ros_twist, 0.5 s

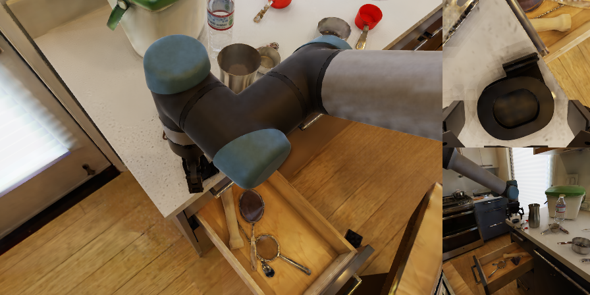R 699 159 21, -1 0 -100, -83 55 1, 85. Camera 488 268 552, 35 -29 -89, -64 -77 0

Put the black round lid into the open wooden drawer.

twist: {linear: {x: -0.002, y: 0.001, z: -0.001}, angular: {x: 0.00, y: 0.00, z: 0.00}}
gripper: {position: 0.020}
